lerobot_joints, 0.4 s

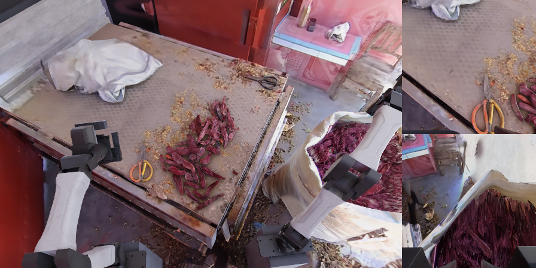R joints -47 116 132 -58 5 8, 340 -687 280, 44 -60 -67, -83 -56 -4, 34. L joints 0 73 71 -41 1 -1, 337 306 215, 72 -1 -69, 0 -100 2, 73. Camera -127 -5 971, 57 -4 -82, -10 -99 -3
{"right_j1.pos": -46.7, "right_j2.pos": 116.2, "right_j3.pos": 131.9, "right_j4.pos": -57.7, "right_j5.pos": 5.3, "right_j6.pos": 7.9, "right_grip.pos": 46, "left_j1.pos": -0.2, "left_j2.pos": 73.2, "left_j3.pos": 70.5, "left_j4.pos": -41.1, "left_j5.pos": 0.6, "left_j6.pos": -1.1, "left_grip.pos": 98}

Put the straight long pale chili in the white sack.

{"right_j1.pos": -28.7, "right_j2.pos": 110.8, "right_j3.pos": 127.1, "right_j4.pos": -64.4, "right_j5.pos": 13.4, "right_j6.pos": 18.8, "right_grip.pos": 48, "left_j1.pos": -0.2, "left_j2.pos": 73.2, "left_j3.pos": 70.5, "left_j4.pos": -41.1, "left_j5.pos": 0.6, "left_j6.pos": -1.1, "left_grip.pos": 98}
